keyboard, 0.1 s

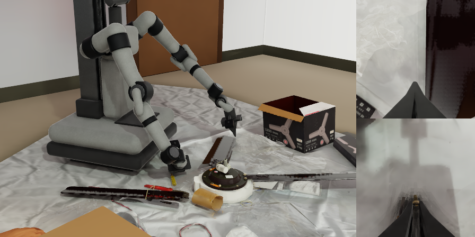R -17 880 1728, -23 68 69, 95 0 31, 8. L 291 812 1987, 25 97 -6, -94 26 21, 0. Camera 896, 0 34 94, 100 0 0

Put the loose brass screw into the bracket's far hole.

R> f1 i1 e2 x8
